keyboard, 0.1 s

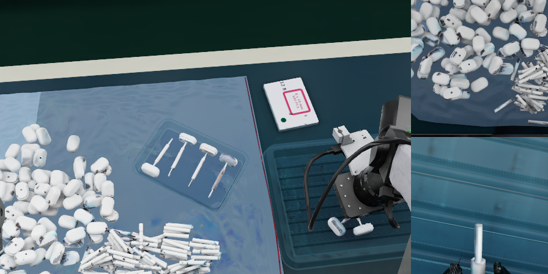R 242 783 339, -7 98 19, 96 2 29, 17. L -260 493 196, -4 90 44, 100 -1 9, 94. Camera 805, 0 86 51, 100 0 0

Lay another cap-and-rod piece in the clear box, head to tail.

R> x10
